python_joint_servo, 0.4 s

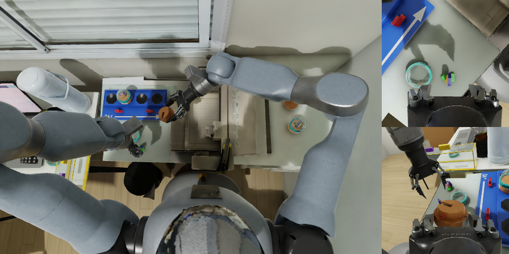R joints -145 -69 93 82 79 -10 -51, 385 150 162, -39 70 -60, 92 28 -27, 64. L joints 94 66 -22 -132 -107 16 3, 268 287 82, 0 1 -100, -78 -63 0, 73. Camera 145 9 1002, 22 5 -97, 1 -100 -5
right.servo_j([-2.527, -1.201, 1.626, 1.429, 1.373, -0.179, -0.886])
right.gripper.move(0.064)
left.servo_j([1.646, 1.154, -0.386, -2.297, -1.875, 0.288, 0.059])
left.gripper.move(0.073)

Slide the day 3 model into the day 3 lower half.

right.gripper.move(0.023)
left.servo_j([1.752, 1.141, -0.410, -2.264, -1.863, 0.254, 0.002])
left.gripper.move(0.027)
